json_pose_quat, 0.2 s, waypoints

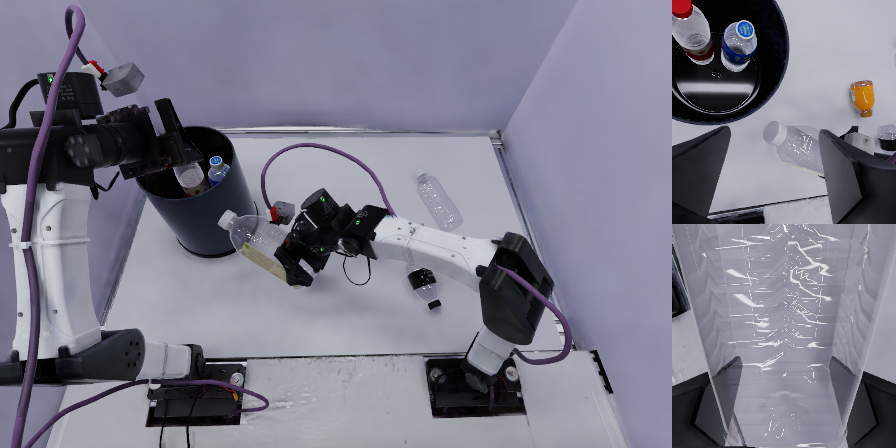R 216 84 141, 7 70 -71, 91 -34 -25, 71. L 318 277 388, 74 -22 -63, -1 -95 32, 72. Camera -110 9 856, 52 -2 -85, -2 -100 1
{"right": {"position": [0.216, 0.084, 0.141], "rotation": [0.304, -0.786, -0.487, -0.231], "gripper": 0.071}, "left": {"position": [0.318, 0.277, 0.388], "rotation": [0.148, 0.902, 0.061, 0.402], "gripper": 0.072}}

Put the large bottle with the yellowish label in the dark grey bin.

{"right": {"position": [0.272, 0.076, 0.195], "rotation": [0.358, -0.669, -0.529, -0.380], "gripper": 0.030}, "left": {"position": [0.284, 0.229, 0.381], "rotation": [0.308, 0.902, 0.116, 0.278], "gripper": 0.073}}
